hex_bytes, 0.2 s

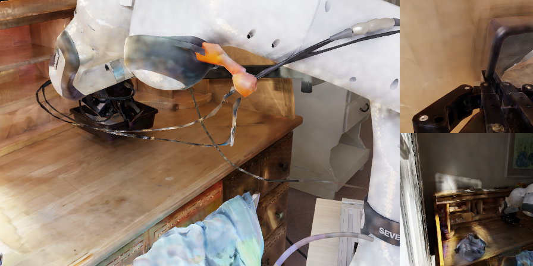R -176 480 1152, 13 91 40, -71 -20 67, 7. Camera 715, 0 40 91, 100 0 0

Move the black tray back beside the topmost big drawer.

7687E886783F7EE878FFB
